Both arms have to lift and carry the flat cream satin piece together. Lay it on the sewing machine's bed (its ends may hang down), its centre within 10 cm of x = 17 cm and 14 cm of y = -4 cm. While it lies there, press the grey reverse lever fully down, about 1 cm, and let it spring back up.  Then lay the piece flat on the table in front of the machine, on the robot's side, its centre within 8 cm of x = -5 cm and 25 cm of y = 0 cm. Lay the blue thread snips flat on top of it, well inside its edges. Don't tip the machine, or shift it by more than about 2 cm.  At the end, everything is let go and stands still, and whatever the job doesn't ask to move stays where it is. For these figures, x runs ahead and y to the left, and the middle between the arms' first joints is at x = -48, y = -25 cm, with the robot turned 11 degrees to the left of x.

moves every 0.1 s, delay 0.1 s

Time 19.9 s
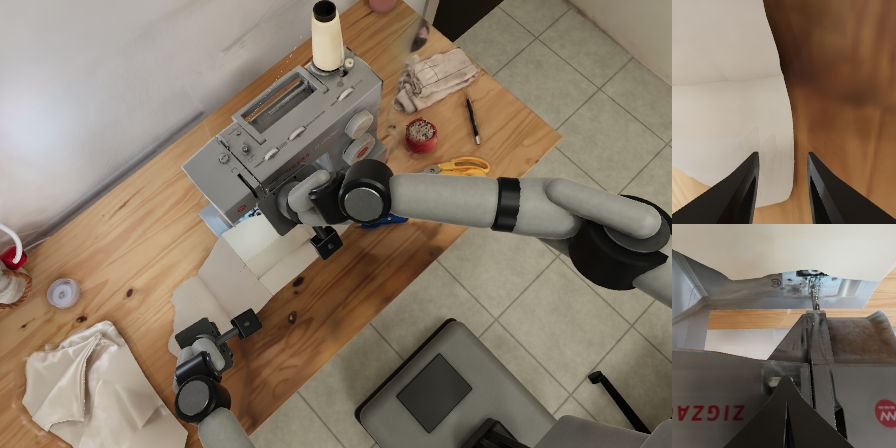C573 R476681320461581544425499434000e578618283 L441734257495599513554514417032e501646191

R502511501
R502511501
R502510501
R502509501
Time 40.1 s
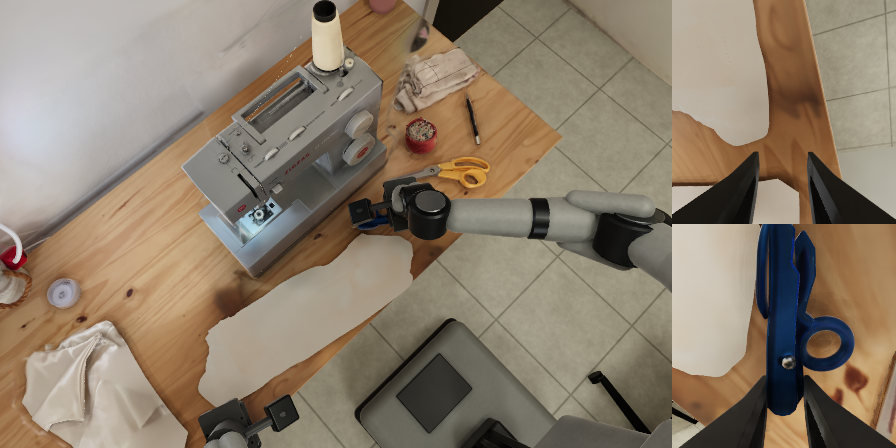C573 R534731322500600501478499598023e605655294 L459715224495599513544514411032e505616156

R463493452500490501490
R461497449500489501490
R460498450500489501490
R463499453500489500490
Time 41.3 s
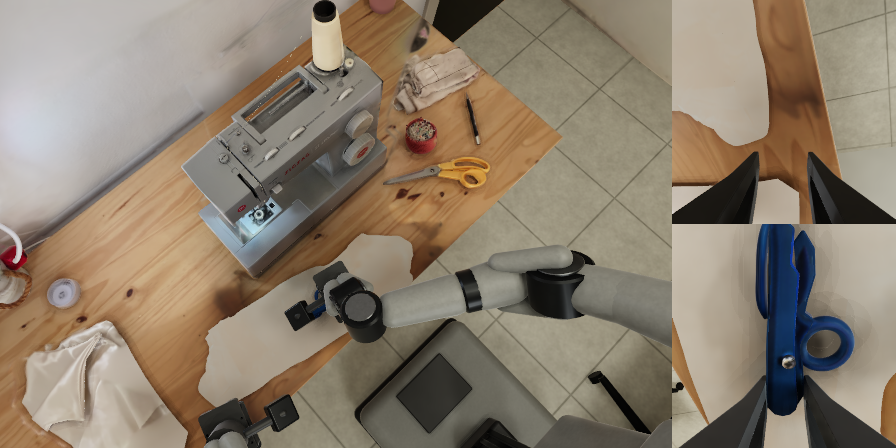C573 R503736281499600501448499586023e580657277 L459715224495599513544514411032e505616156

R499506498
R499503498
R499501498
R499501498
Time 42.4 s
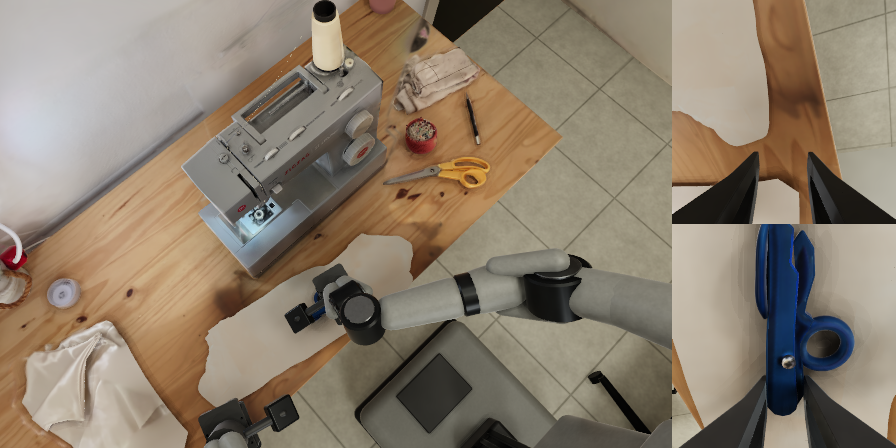C573 R503738280499600501448499585023e580659276 L459715224495599513544514411032e505616156

R500500500500500500517
hold
hold
hold
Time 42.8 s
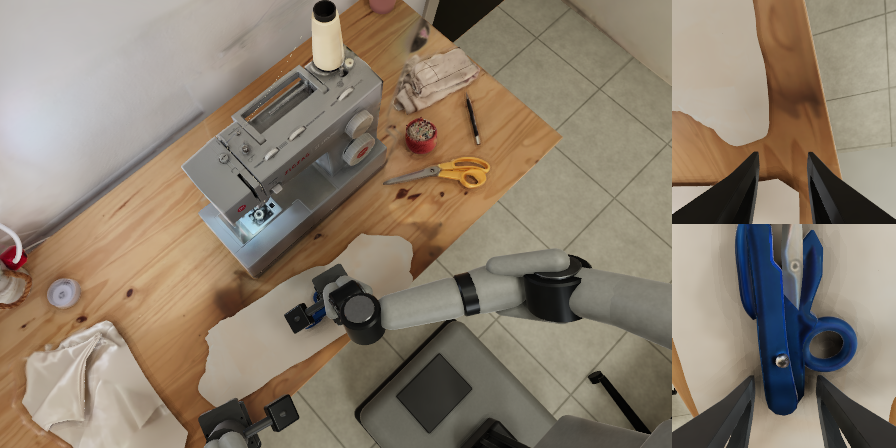C573 R503738280499600501448499585040e580658276 L459715224495599513544514411032e505616156

hold
R501495500
R500491500
R503481501
R505474501
R515470500
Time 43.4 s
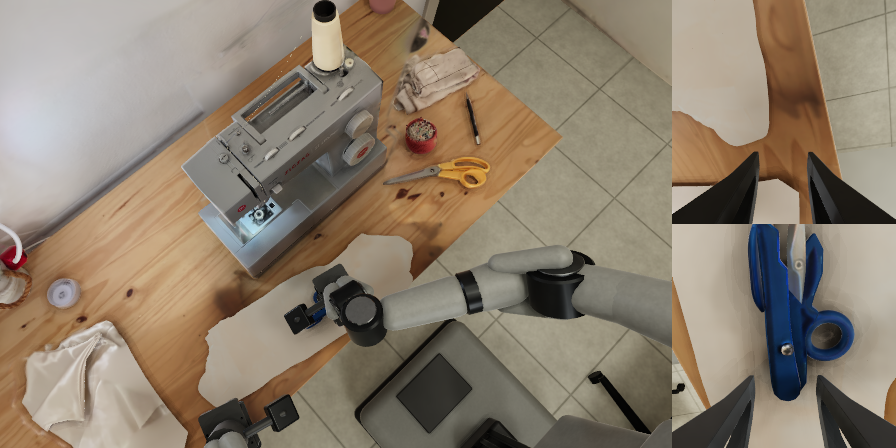C573 R503732279499600500448499585040e582656279 L459715224495599513544514411032e505616156

R525471498
R535474496
R540476497
R540477496
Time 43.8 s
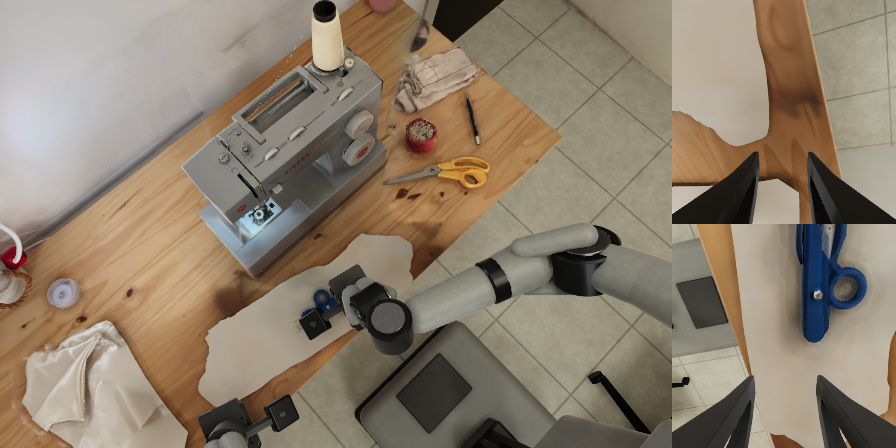C573 R515721276498600501448498585040e590652287 L459715224495599513544514411032e505616156

R538477496
R529483498
R519486503
R508492504
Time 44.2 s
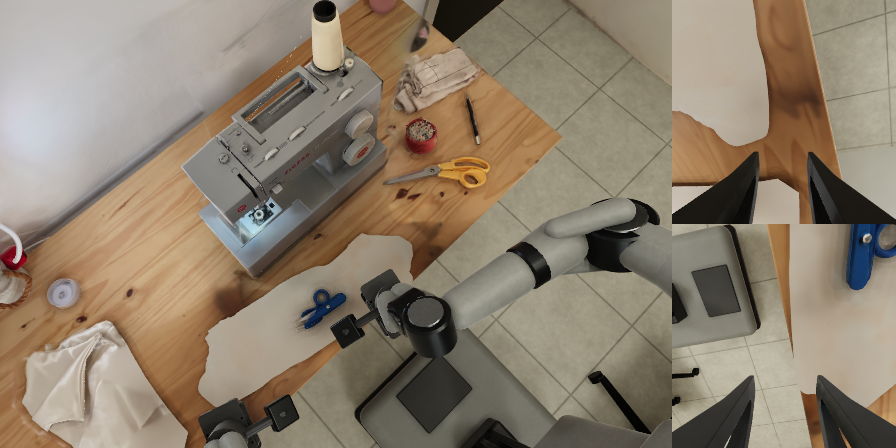C573 R525715273499600500448500585040e597647293 L459715224495599513544514411032e505616156

R503496503
R501498503
R501499502
R501499502
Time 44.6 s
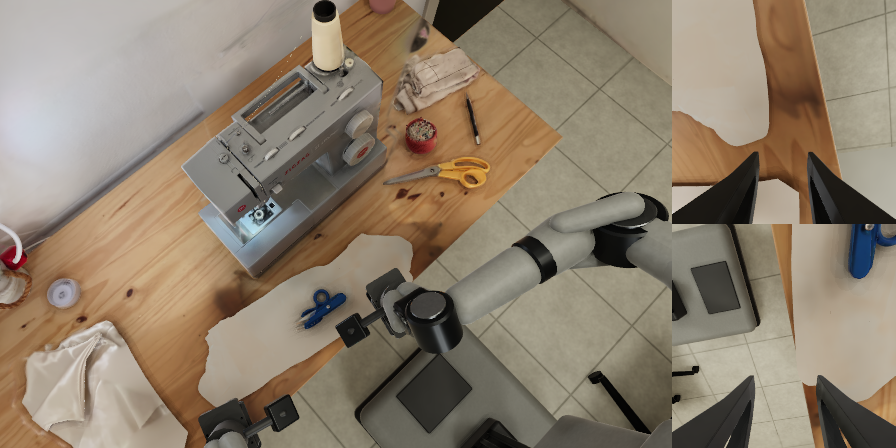C573 R527714274499600500448499585040e598644294 L459715224495599513544514411032e505616156

hold
hold
hold
hold
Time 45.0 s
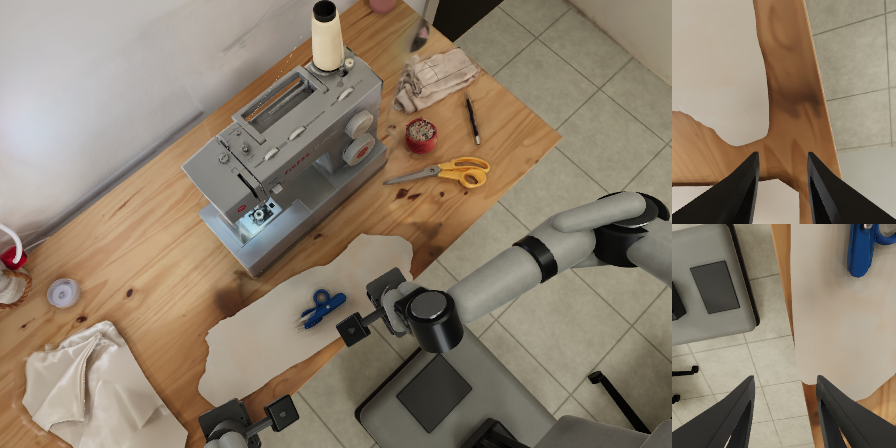C573 R527714274499600501448499585040e598644294 L459715224495599513544514411032e505616156

hold
hold
hold
hold
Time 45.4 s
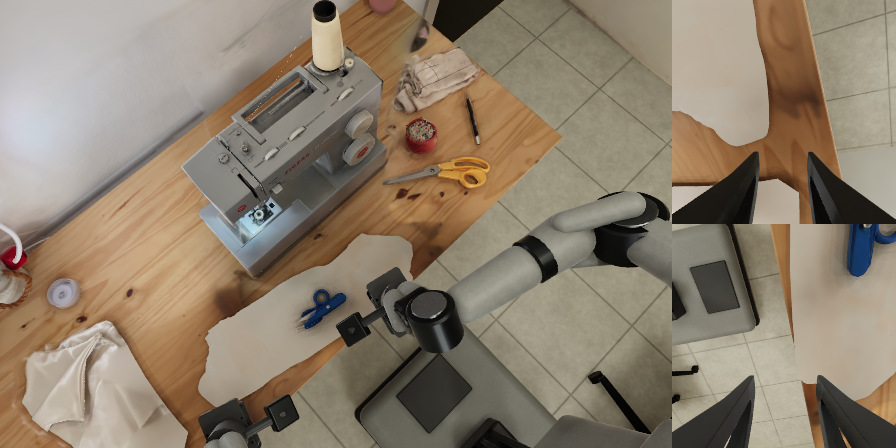C573 R527714274499600501448499585040e598644294 L459715224495599513544514411032e505616156

hold
hold
hold
hold
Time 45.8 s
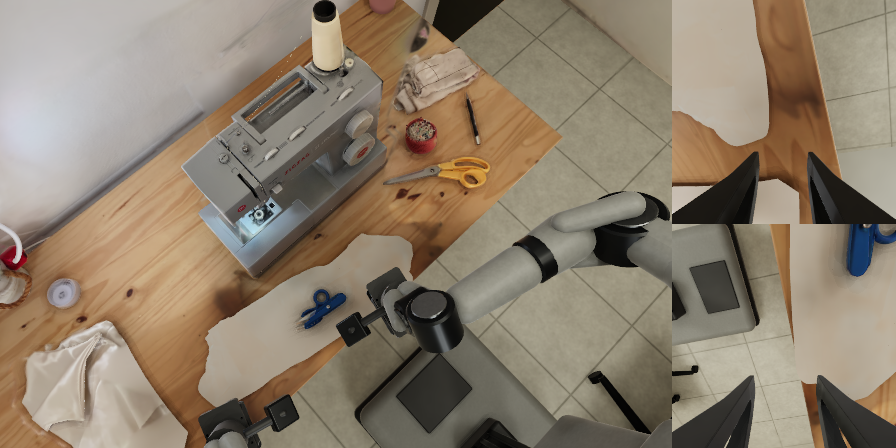C573 R527713274499600501448499585040e598644294 L459715224495599513544514411032e505616156

done
